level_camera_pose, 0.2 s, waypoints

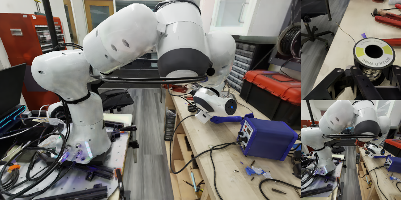R 284 457 825, -19 48 85, 98 0 21, 40. Camera 480, 1 45 90, 100 -3 0
R571614456481548585598500521040

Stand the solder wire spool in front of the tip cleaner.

R571614456481548585598500521070
